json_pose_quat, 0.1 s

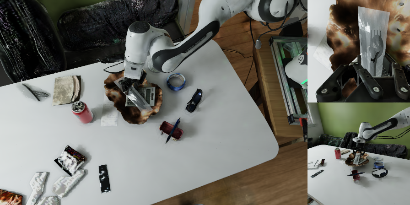R 818 142 58, 18 16 -97, -72 -65 -24, 51. Camera 674 623 881, 3 -46 -89, -100 -7 0
{"arm": {"position": [0.818, 0.142, 0.058], "rotation": [0.113, -0.908, 0.401, -0.050], "gripper": 0.051}}

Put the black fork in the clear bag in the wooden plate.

{"arm": {"position": [0.815, 0.141, 0.061], "rotation": [0.110, -0.908, 0.402, -0.049], "gripper": 0.050}}
